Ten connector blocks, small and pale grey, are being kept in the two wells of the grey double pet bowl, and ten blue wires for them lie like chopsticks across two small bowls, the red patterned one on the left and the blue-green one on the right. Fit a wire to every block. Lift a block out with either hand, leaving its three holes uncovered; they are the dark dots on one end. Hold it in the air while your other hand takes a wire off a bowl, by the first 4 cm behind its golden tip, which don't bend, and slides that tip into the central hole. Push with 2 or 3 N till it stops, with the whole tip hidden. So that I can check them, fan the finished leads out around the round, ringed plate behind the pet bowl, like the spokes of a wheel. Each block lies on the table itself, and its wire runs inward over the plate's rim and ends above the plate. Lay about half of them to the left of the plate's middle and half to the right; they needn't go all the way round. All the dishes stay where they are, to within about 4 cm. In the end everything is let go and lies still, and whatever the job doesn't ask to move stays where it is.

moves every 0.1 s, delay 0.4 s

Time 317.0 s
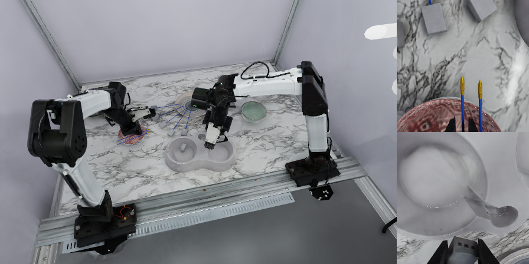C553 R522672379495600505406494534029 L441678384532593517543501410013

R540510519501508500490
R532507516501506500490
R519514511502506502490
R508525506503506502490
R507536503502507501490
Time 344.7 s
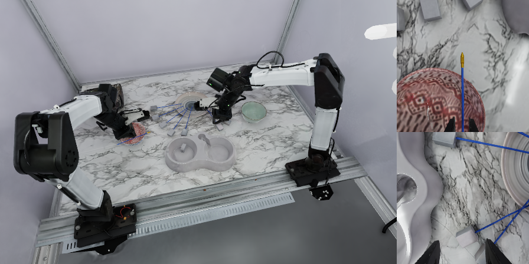C553 R519671395467594507494490599044 L437673378531593521545505411013

R475500469497469499500
R476500468497469499500
R476501468496469499500
R477502468496470498500
R478504467496470498500
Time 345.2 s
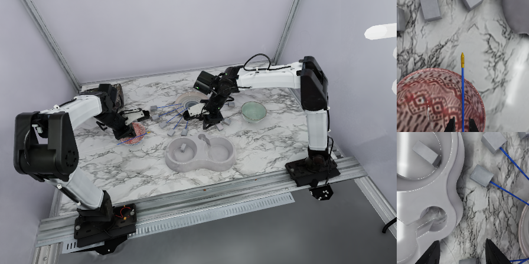C553 R506670387466594496462490592044 L437673378531593521545505411013

R489504473496477498500
R492506474496478497500
R495506477496480497500
R490505479496481498500
R495506481496485498500
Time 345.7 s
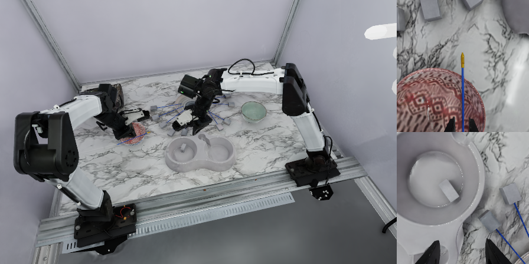C553 R494671380468593485435490575044 L437673378531593521545505411013

R499507481496486497500
R501506482496488497500
R498504484496488498500
R497505484496489499500
R498505484496489498500
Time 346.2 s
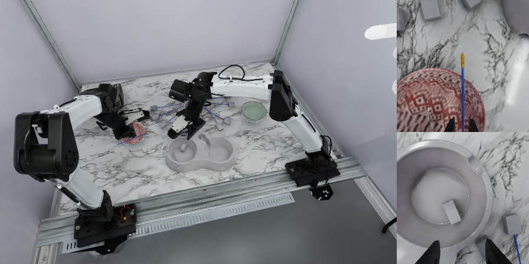C553 R490673376472594479423490563044 L437673378531593521545505411013

R500506484496489498500
R499505484496490498500
R502504485496492498500
R504502487496494498500
R505501489496496498500
